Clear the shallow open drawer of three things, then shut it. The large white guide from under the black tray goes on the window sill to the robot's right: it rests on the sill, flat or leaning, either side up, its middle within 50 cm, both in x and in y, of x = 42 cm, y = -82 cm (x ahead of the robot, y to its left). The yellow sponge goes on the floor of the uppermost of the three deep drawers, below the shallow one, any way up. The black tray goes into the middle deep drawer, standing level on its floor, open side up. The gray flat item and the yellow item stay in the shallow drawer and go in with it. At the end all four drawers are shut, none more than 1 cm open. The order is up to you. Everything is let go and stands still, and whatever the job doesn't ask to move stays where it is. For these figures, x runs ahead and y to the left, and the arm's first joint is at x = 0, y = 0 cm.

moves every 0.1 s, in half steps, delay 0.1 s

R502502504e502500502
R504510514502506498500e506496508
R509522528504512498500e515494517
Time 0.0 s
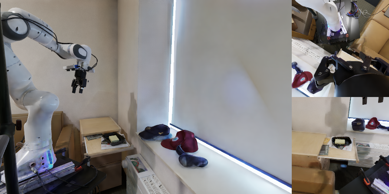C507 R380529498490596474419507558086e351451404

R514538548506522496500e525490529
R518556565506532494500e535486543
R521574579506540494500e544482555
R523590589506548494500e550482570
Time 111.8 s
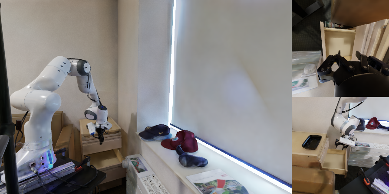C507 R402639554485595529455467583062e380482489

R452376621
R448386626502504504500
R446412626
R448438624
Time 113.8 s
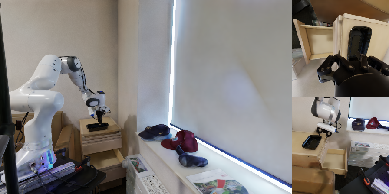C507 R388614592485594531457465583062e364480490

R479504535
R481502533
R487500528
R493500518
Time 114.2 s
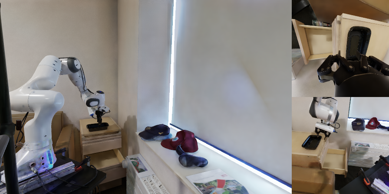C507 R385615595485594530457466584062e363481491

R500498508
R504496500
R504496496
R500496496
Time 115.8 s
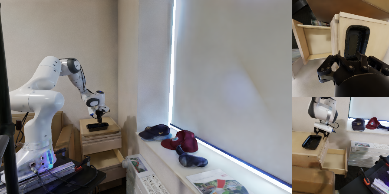C507 R385614597485594531458466584062e362483492

hold
hold
hold
hold
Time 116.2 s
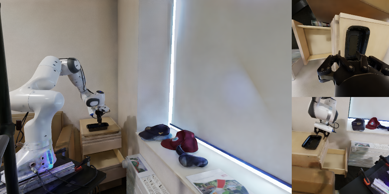C507 R385614597485594530458466584062e363482492

hold
R496526508500500500480
R492546514500500500480
R491562518500502500482
R495570524502502498491
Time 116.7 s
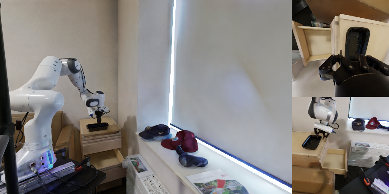C507 R383616596484594530458466584046e363483492

R501568532
R503560536504502496500
R505550538504502496500
R507542538506502496500
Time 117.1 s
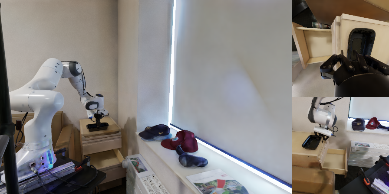C507 R382623596483595528458468585042e363487495

R507538536506502498500
R505536534506504498500
R505538532506504498500
R507536530506502496500
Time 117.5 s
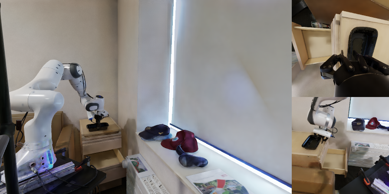C507 R381626598483595528458468585042e363490496

R507532528506502496500
R507526526506502496500
R507522524506502498500
R507520524506502498500
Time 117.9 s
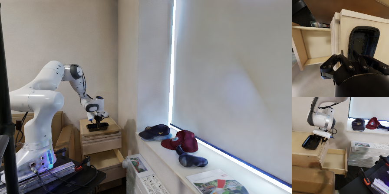C507 R381628598484595528458468585042e363492497

R507518524506502498500
R507518520
R506516514
R502510508
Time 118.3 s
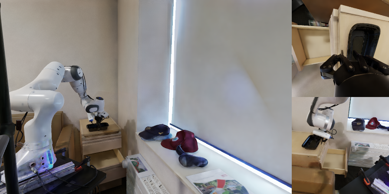C507 R382630601484594530459466584042e363494498

hold
R500496500
R498492498
R498494496
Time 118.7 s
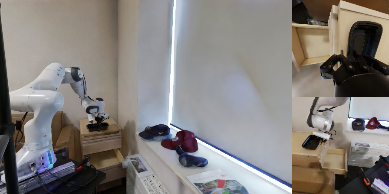C507 R382631602485594531458466584042e363496499

R500494494
R500494494
R500494494
R498494494
R500494494
R498494494
R500496494
R500498492
R498498492
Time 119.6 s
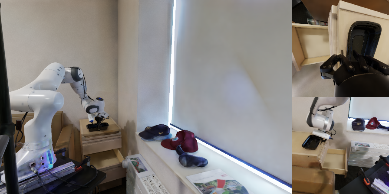C507 R382631602485594531458465584042e363496499

R498500494
hold
hold
hold
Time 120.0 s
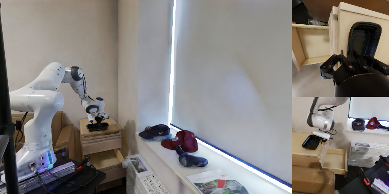C507 R382631601485594531459466584042e363495499

hold
R498500502500500500460
R498500502500500500460
R498500502500500500460
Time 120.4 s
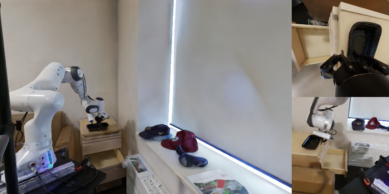C507 R382631601485594531459466584035e363495499

R498500502500500500470
R498500502500500500479
R500500502500500500487
R500500502500500500489
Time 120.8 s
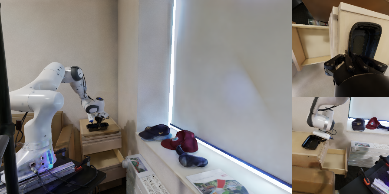C507 R382631601485594531458466584010e363495499

R500500502500500500489
R500500502500500500489
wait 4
R504470496
R508438490
R523434463
R534440433
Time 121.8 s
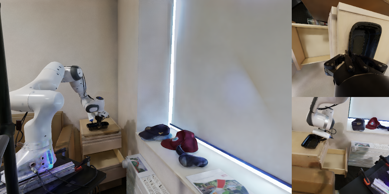C507 R383627602485594532458465584010e363493498

R541456409
R547472397
R551482394
R551486396498498500490
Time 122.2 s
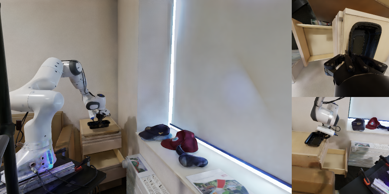C507 R389621592485594531459465584010e365484493

R537488421
R534486425
R534486425
R543486417
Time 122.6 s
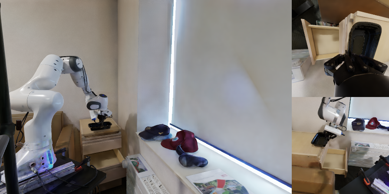C507 R395621580484594530458466585010e368479489

R536488433
R538486431
R540486429502498498490
R545486419
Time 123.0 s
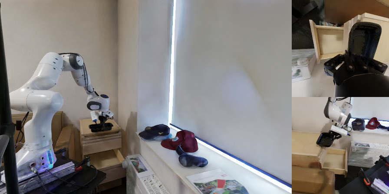C507 R401621570484594529458466584010e372475485

R536488437
R534506439
R534526443
R536542441
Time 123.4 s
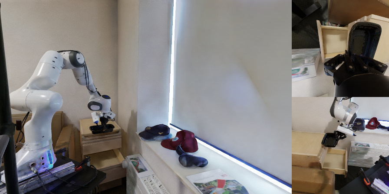C507 R407621560483594529458466584010e375472482

R531564457
R525584477
R516600495
R514586506
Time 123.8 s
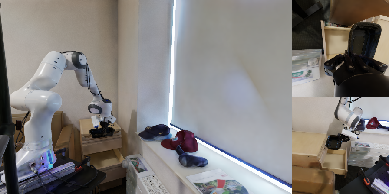C507 R409628552482594530458465584010e379474483

R513592516
R517596521
R517606523
R521588519
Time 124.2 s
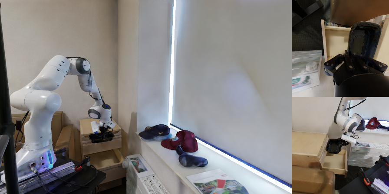C507 R408640552482594530457465584010e382482489

R521594519
R521598519
R519606519
R517590517
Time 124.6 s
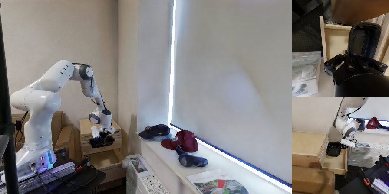C507 R408651553482594530457465584010e384491494

R518596515
R517600517
R517608517
R518592513
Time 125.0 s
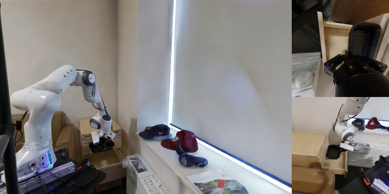C507 R408663554482594530457465583010e386502498

R518598511
R518602513
R518610515
R518592511
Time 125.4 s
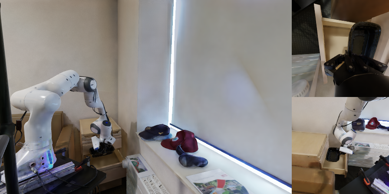C507 R407674554482594530457465583010e387512501

R514596514
R511600520
R509594522500502494490
R503600530500502494490
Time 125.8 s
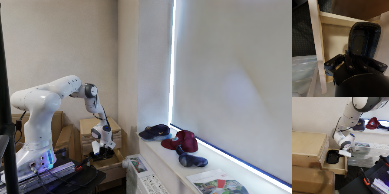C507 R407685556482594530457465583010e388524503

R499604536500502494490
R501582530498504494490
R499580530496504494490
R501576526496504494490
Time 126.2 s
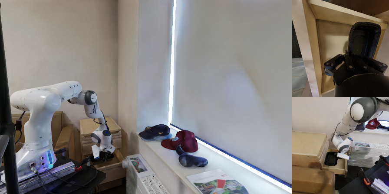C507 R405695561481593531456464582010e386535503

R503574526496504494490
R509562516496504494490
R514558508496504494490
R516554505496504494490
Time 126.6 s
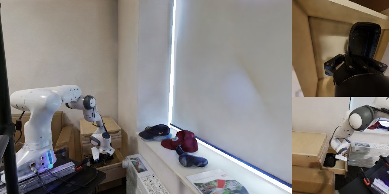C507 R403702565481593531456463582010e384543503

R516552503496504494490
R516548501496504494490
R514546498496504494490
R512544498496504494490
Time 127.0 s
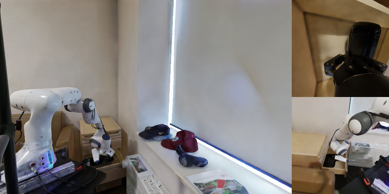C507 R403706566482593532457464582010e383549502

R512544498496504496490
R512542496496502496490
R512536494496502496490
R512530492496502496490
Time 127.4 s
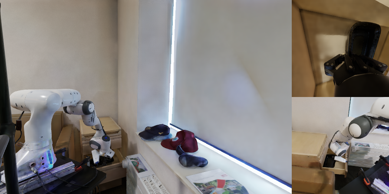C507 R403709567482593532457464582010e382552501

R512526492496504496490
R512522492496504496490
R510520492496502496490
R510520490494502496490
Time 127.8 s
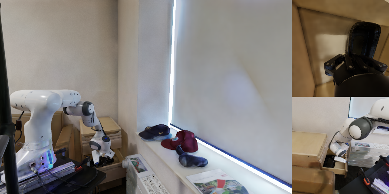C507 R403710567483593532457464582010e382554500

R510518490496502496490
R506514492
R504508496
hold
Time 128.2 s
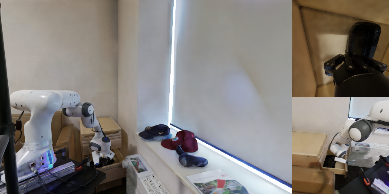C507 R404713566484594530457466583010e381556500

hold
hold
hold
hold
R500500498498500500522
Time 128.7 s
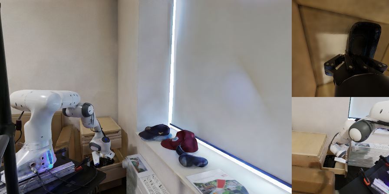C507 R404713566484594531457466583010e381557500

R500500498498500500522
R500500498500500500521
R498500500500500502514
R498498502500500502505
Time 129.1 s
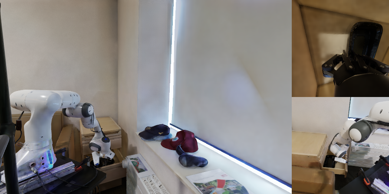C507 R405713565485594530457467584029e381557500

R498496504
R498496504
R498496504
R498496502
R496498502
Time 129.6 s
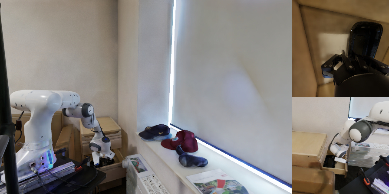C507 R405713566485594530457467584032e381557499

R496498500
R496498500
R502468490
R509436480
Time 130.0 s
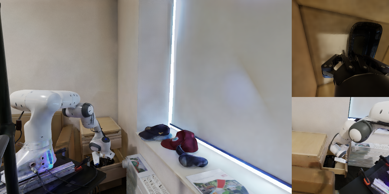C507 R405713566485594530457466584032e381556500

R515398466
R520368453
R522344439
R516330428
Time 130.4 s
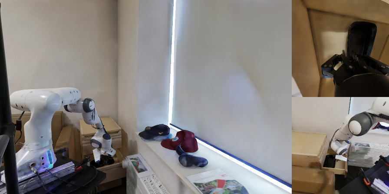C507 R408704564485594530457467584032e383546502

R502366436
R505378416498494502500
R509390396496492500500
R516418384494490498500
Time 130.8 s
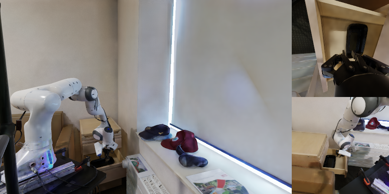C507 R414686557486594530458467584032e389526502

R522440385494488498500
R526458389494486498500
R515472416496488498500
R514478422498488498500
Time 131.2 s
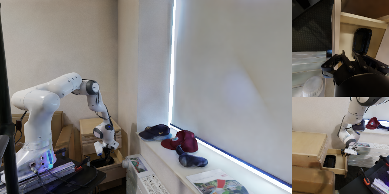C507 R419680541486596525454472584032e393516500

R516480424498488498500
R523480419498486498500
R518480437500490498500
R522486435500490498500
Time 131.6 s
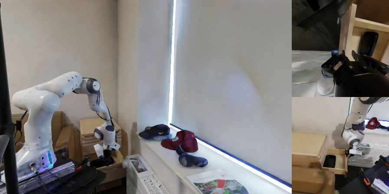C507 R423680529487597520450476583032e395514499

R524492433500488498500
R526498427498488496500
R518526445500490498500
R507554466502492498500
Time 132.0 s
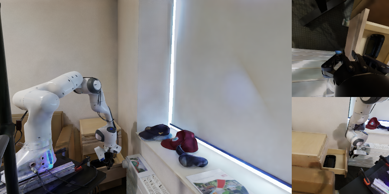C507 R428681518488598517447479582032e398514498

R500558486504492500500
R490562514504494498500
R485558540504494498500
R478540559504496496500
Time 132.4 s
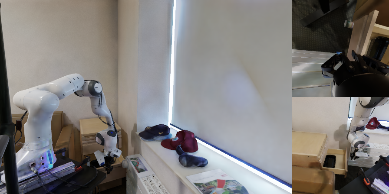C507 R428687515486598516445479581032e399519498

R472526569504496496500
R460516577506500498500
R453512583506504500500
R464510561506504500500
